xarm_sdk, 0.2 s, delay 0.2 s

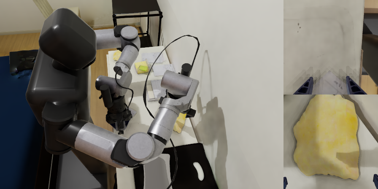R 458 -98 111, 17 24 -96, 81 -59 -1, 102. L 181 -98 24, 1 -25 -97, -100 -4 0, 42. Camera 222 -541 879, 9 60 -80, 99 -15 0
right.set_servo_cartesian([457.7, -97.6, 111.4, -179.5, -17.2, 54.0])
right.set_gripper_position(843)
left.set_servo_cartesian([181.1, -98.0, 23.9, -179.7, -14.3, -87.7])
left.set_gripper_position(344)

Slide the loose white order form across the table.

right.set_servo_cartesian([458.2, -94.1, 110.3, -179.3, -16.8, 54.7])
right.set_gripper_position(850)
left.set_servo_cartesian([181.6, -95.3, 18.0, -179.7, -14.3, -87.4])
left.set_gripper_position(349)
